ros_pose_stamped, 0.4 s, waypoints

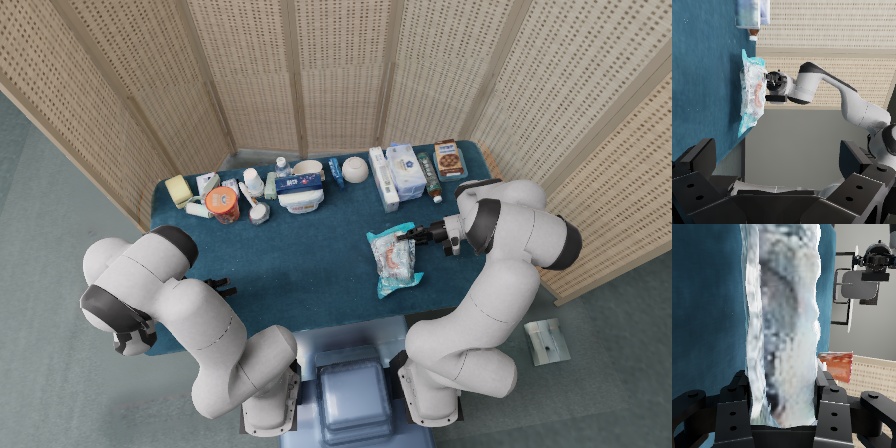R 426 -215 82, -5 94 -33, -4 33 94, 36. L 262 353 164, 27 -96 -2, 1 -2 100, 85. Camera -96 45 1225, 47 -2 -88, -5 -100 0
right_pose: {position: {x: 0.4259, y: -0.2150, z: 0.0818}, orientation: {x: 0.030, y: -0.816, z: -0.577, w: 0.010}}
right_gripper: {position: 0.0355}
left_pose: {position: {x: 0.2622, y: 0.3526, z: 0.1638}, orientation: {x: 0.708, y: 0.100, z: 0.093, w: 0.693}}
left_gripper: {position: 0.0848}

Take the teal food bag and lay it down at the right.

right_pose: {position: {x: 0.4284, y: -0.2228, z: 0.0517}, orientation: {x: 0.039, y: -0.835, z: -0.548, w: 0.027}}
right_gripper: {position: 0.0003}
left_gripper: {position: 0.0847}
